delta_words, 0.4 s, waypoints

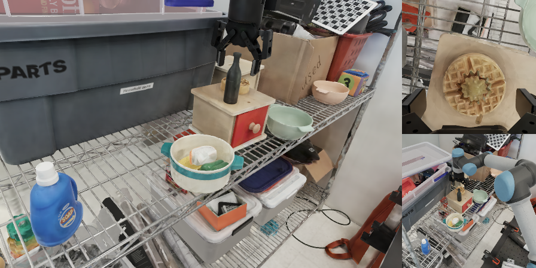R 102 191 637, 0 100 0, 81 1 -59, 85. Camera 356, 4 52 86, 100 -8 0

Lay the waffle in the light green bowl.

R right 2 down 34 near 1 tipaway 0 close 40
